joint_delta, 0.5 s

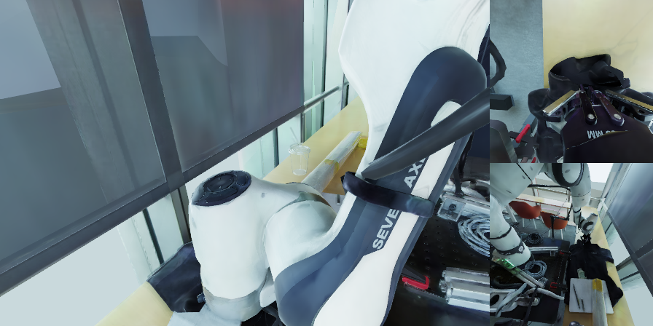R joints 38 51 1 -102 -4 154 124, 484 401 45, 1 0 -100, 99 15 1, 14. Camera 318 568 515, 56 -72 -41, -81 -58 -9

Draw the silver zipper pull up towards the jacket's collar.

R497505506511506492504486
